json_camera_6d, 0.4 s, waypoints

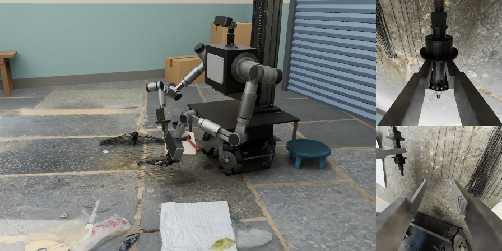R -130 70 1953, 11 99 0, -38 4 92, 34. L -120 207 1828, -33 79 52, 33 61 -72, 17. Camera 937, 0 -94 -34
{"right": {"position": [-0.130, 0.070, 1.953], "rotation": [-0.917, 0.104, -0.385, -0.382, 0.043, 0.923], "gripper": 0.034}, "left": {"position": [-0.120, 0.207, 1.828], "rotation": [0.885, 0.065, 0.462, 0.331, 0.610, -0.720], "gripper": 0.017}}

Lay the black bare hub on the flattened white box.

{"right": {"position": [-0.132, 0.101, 1.871], "rotation": [-0.930, 0.093, -0.357, -0.348, 0.095, 0.933], "gripper": 0.034}, "left": {"position": [-0.080, 0.159, 1.862], "rotation": [0.865, 0.047, 0.500, 0.312, 0.729, -0.609], "gripper": 0.000}}
